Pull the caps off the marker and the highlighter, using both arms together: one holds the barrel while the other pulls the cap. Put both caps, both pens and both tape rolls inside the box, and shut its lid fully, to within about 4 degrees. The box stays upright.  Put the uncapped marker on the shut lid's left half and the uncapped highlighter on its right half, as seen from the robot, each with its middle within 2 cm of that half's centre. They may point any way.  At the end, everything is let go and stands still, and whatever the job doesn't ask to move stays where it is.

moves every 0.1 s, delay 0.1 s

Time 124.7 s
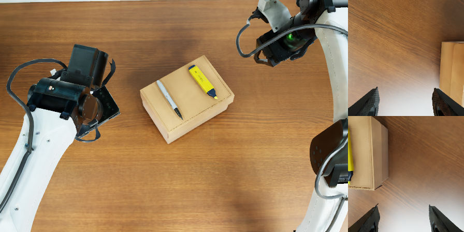C569 R554678357472595513583517553046 L462680323499596528584485553048

L501498500
hold
hold
hold
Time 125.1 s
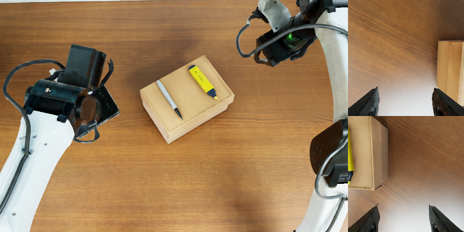C569 R554678357472595513583517553046 L462679323500596529584484552048

hold
hold
hold
hold
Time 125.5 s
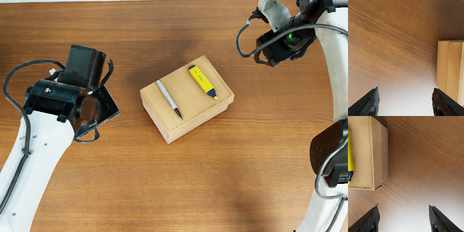C569 R554678357472595513583517553046 L462679323501596530584484552048

hold
hold
hold
hold
